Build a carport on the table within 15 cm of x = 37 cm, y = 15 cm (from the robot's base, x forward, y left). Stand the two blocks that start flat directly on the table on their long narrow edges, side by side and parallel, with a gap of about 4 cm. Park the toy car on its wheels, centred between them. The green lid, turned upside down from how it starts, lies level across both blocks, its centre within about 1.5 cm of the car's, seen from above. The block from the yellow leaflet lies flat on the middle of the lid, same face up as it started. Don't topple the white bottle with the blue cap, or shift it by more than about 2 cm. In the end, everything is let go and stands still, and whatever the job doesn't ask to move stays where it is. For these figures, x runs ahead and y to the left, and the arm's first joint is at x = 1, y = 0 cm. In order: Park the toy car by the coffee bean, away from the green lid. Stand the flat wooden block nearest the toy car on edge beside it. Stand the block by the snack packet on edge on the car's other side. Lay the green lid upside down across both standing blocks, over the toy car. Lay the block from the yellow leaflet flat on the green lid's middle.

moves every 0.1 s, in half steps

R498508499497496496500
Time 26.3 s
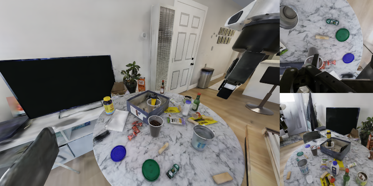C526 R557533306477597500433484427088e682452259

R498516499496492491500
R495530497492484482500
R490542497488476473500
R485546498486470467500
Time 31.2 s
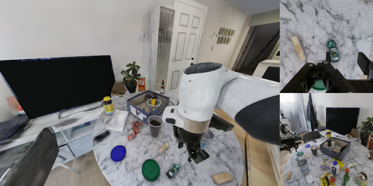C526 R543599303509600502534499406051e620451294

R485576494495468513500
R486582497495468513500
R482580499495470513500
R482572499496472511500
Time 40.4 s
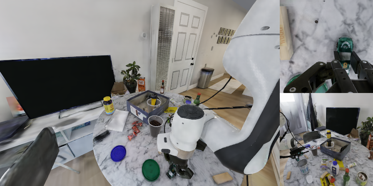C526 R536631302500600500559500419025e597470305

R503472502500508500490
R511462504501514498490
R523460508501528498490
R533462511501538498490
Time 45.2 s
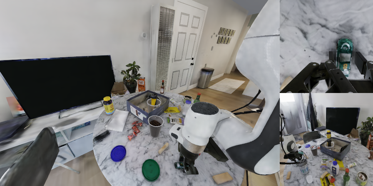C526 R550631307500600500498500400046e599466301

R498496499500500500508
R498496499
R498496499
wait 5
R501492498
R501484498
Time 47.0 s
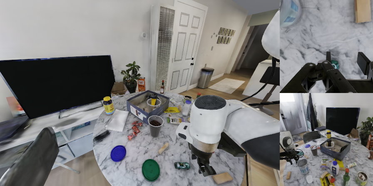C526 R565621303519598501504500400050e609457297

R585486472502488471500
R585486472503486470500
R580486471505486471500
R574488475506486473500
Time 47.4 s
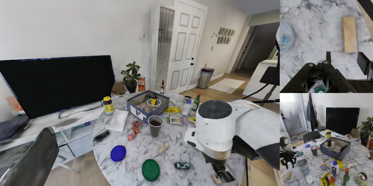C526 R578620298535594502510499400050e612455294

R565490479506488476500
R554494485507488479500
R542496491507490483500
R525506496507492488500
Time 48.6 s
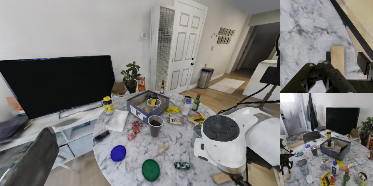C526 R591621294550586506518497402050e609457293

R478526506506500501500
R478522506506500501500
R480520507508500502500
R480520507508500502500
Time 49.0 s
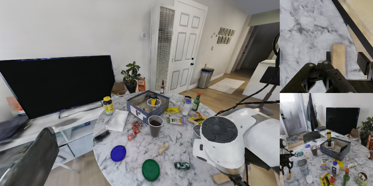C526 R590622295550586507518498402050e608458293

R484518505
R487516502
R493512501
R496506503
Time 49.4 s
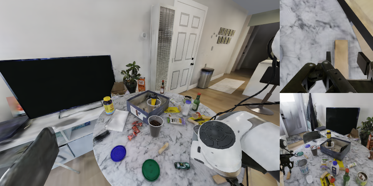C526 R589624295550586509518500402050e605460293

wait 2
R500494500
R501494498
R501494498
R501494498
R501494498
R501494498
R501494498
R501494498
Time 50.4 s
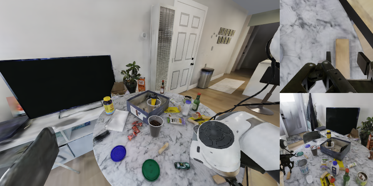C526 R588625295549587509517500402050e605460293

R503496499
R505496498
R505498498
R505498498
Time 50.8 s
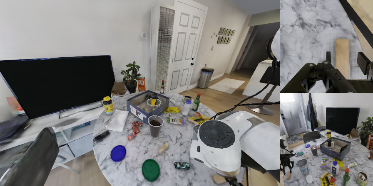C526 R588624295549587509518501402050e605460293

R504498497
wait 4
R500506500
R502512501
R502518501
R502524501
R502530501
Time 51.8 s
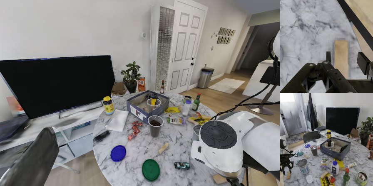C526 R589624295549587509518500402050e605459293

R500530500
R501534503
R500536504
R497532505
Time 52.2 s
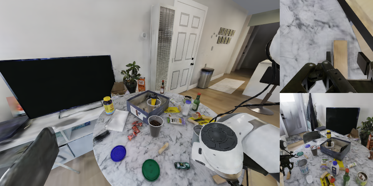C526 R590626294549587509518500402050e604460293

R497528505
R494524506
R493522508
R493520508
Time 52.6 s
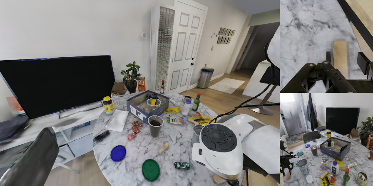C526 R590627294549587509518500402050e603461293

R493520508
R493520505
R494516503
R496510500
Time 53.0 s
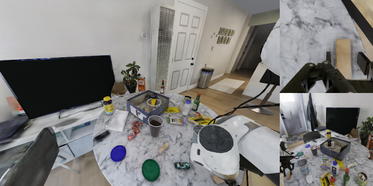C526 R590629295549587509517500402050e601463294

R497504498
hold
R500496500
R502494501
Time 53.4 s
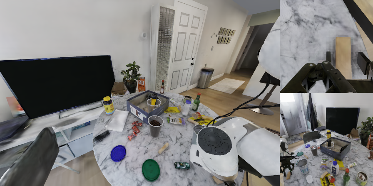C526 R589630295549587509518500402050e600464294

R502494501
R502494501
R502494501
R502494501
R502494501
R502494501
R502494501
R502494501
R503496502
R504496500
R506498501
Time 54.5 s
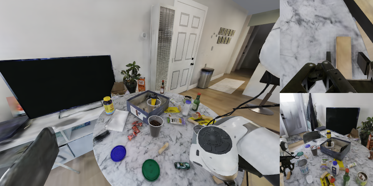C526 R589630295549587509517501402050e600463294

R504498500
hold
hold
hold
hold
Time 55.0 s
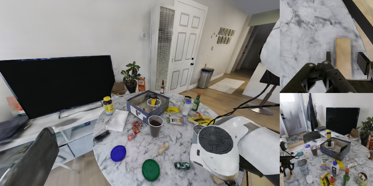C526 R589629295549587509518501402050e601463294

R500500500498500499460
R500500500498500499460
R500500500498500499460
R500500500498500499463
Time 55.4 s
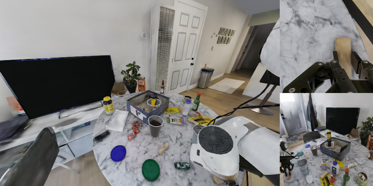C526 R589629295549587509518501402026e601463294

R500500500498500499472
R500500500498500499476
R500500500498500499476
R498500499498500499476
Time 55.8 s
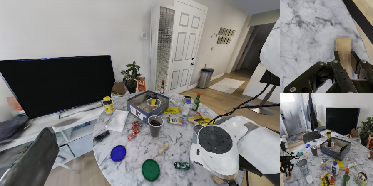C526 R589629295549586509518500402025e601463294

hold
hold
R497500496
R497500496
R496494495
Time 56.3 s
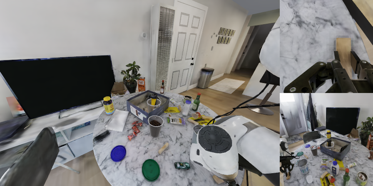C526 R590629295550586509518500402025e601463294

R495486497500498500490
R483474493500490500490
R473462492499482502490
R453462485499470502490
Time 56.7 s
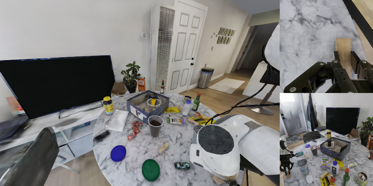C526 R587626294549586511523499403025e602462293

R437466481501460503490
R432484483502456501490
R435498482503456502490
R443510487504462500490
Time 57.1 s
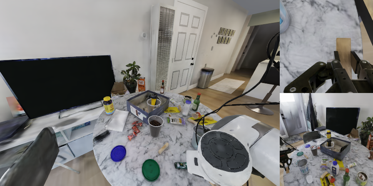C526 R578622291545587519541499409025e604460290

R457522492503468499490
R466530495503474499490
R472536496503480499490
R479536497504484497490
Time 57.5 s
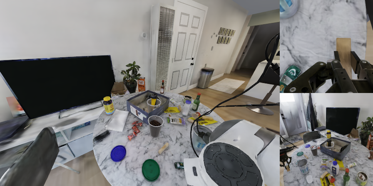C526 R573623290542587524551499414025e602461288

R483536497503488499490
R488538498503490499490
R489536499503492499490
R491534500503494499490
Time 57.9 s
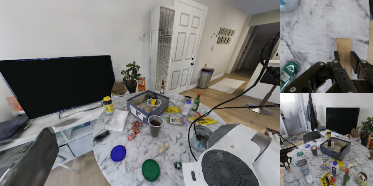C526 R572625290543587525554498416025e599463288

R491534500502494501490
R492530502503494502490
R492526502
R492524502
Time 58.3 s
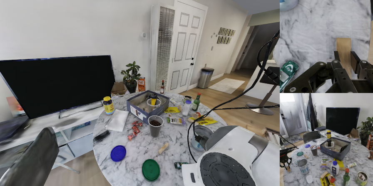C526 R572626290543587526554498416025e598465288

R491522500
R491522500
R494520499
R496516500
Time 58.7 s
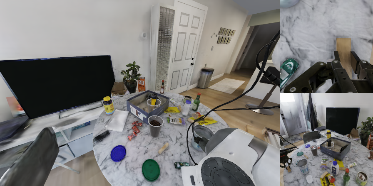C526 R572628290542587527556499417025e597466287

R498510499
hold
hold
hold
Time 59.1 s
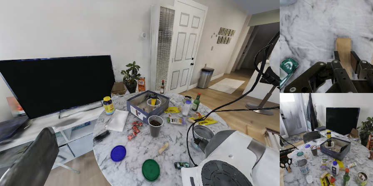C526 R571629290541587528556500417025e596467287

hold
hold
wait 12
R500496500500500500526
R500496500500500500526
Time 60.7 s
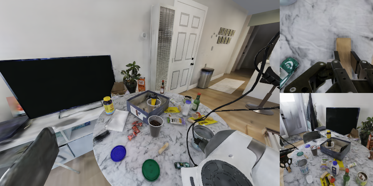C526 R571629290541587528556500417029e596467287

R502498501498500499526
R502498501498500499518
R504500500498500499509
R504500500
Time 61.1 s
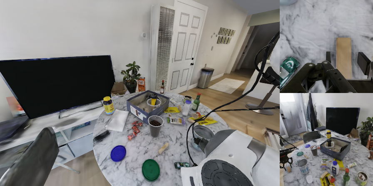C526 R571629290541587528556500417051e596466287

hold
hold
hold
hold
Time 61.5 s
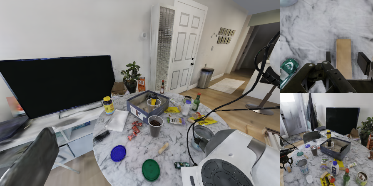C526 R571629290541587528556500417051e596466287

hold
hold
R496492495
R494484494
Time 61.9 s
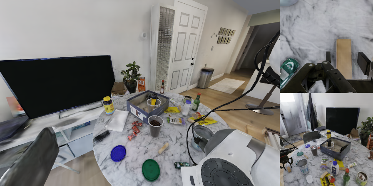C526 R571629290541587527556500417051e597466287

R489468491
R487454490499498502500
R491448492494488506538
R494450494492480509538
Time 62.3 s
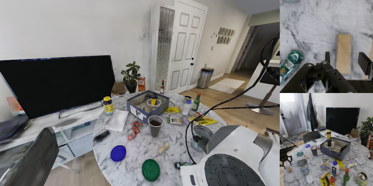C526 R568624289537589527559500419058e600463287

R501458498487472516535
R502468501482464520526
R504474505478460522517
R506476506478458522508
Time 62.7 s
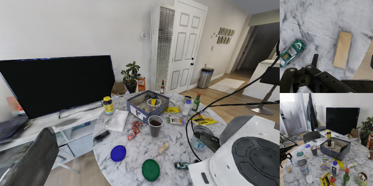C526 R567620288524594523572499431088e608457288

R505476507477458521500
R503476506477456521500
R502476505476456519500
R500476504474456518500
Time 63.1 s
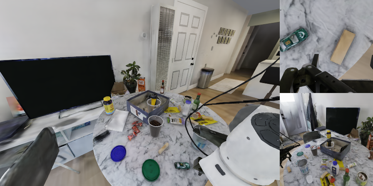C526 R568617288510599514586499449088e615453291

R500476504472456517500
R498476503472458514500
R498478503470460513500
R496478503471458511500
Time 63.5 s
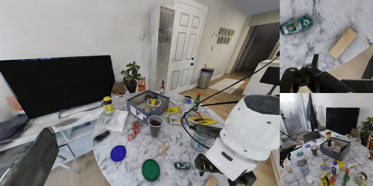C526 R568614288502600499595498468088e620451295

R494482506471458511500
R493486508469456510500
R490492510467456509500
R486498508465456506500
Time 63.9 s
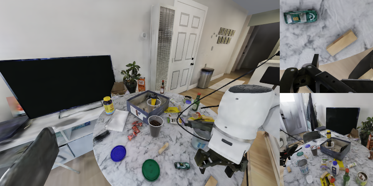C526 R569612292499599487600499491088e626450301

R481502501461458501500
R470502492456460501500
R460498489453460499500
R457496487453460499500
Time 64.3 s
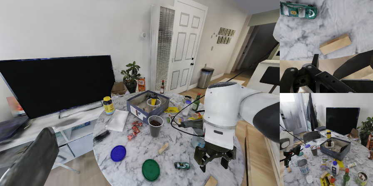C526 R571612295506596473599497513088e628453313

R455496491454460497500
R457496494455458495500
R462498499456458493500
R464502503457458490500
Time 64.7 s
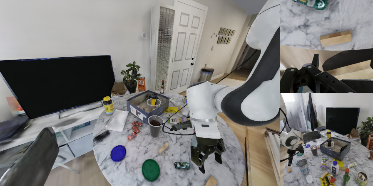C526 R569611295518589459594497535088e629459324

R466508504458460488500
R468514505459462486500e459602601
R469542501467468489500
R471562498474476490500
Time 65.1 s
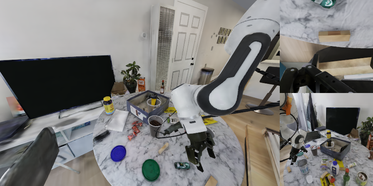C526 R568612298530581451586499551088e626468335

R479562493480484491500
R486560483486490492500
R492554482491494495500
R495548484493496496500
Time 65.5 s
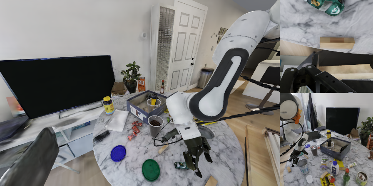C526 R568619296535577447584500555088e622476341

R493544487
R490542490
R487538490
R488536489
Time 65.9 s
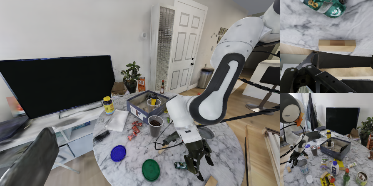C526 R569622294535576446583500555088e620479342

R491534488
R493534484
R493532487
R492528489
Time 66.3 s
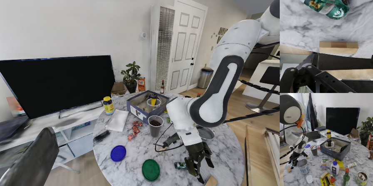C526 R569623293535576446583501556088e619480343

R493524492
R492522493
R492522493
R492518493
